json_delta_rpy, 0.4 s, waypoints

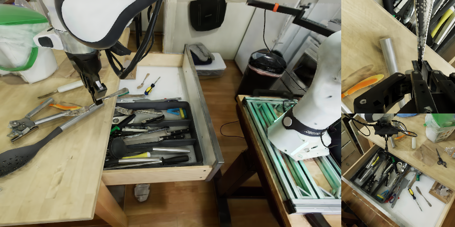R 699 -9 83, 3 6 -100, -68 73 3, 7. Camera 499 358 457, -6 -66 -75, -100 0 7

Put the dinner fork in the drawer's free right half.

{"arm": {"position": {"x": -83.7, "y": -153.9, "z": -23.0}, "rotation": {"roll": 1.2, "pitch": 1.2, "yaw": 6.5}, "grip": 0.00}}
